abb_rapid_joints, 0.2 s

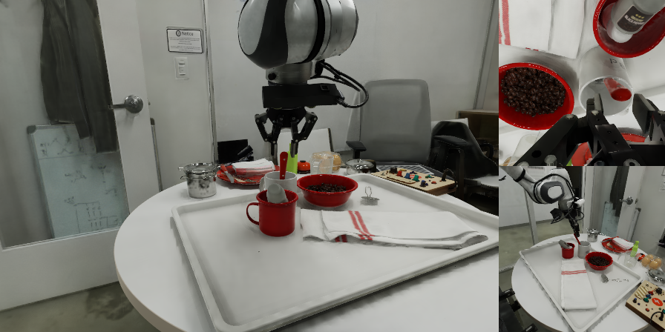R joints -114 -37 126 -117 33 149 21, 636 124 174, 26 -14 -96, 45 89 -1, 33. Camera 117 497 310, 85 -46 -26, -48 -87 -3
MoveAbsJ [-114.0,-37.4,126.2,-116.7,33.2,148.9,21.5], vmax, fine, tool0;
g_MoveTo 33.0;

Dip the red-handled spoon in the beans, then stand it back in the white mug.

MoveAbsJ [-112.1,-36.1,124.3,-117.2,32.0,147.8,22.2], vmax, fine, tool0;
g_MoveTo 45.3;
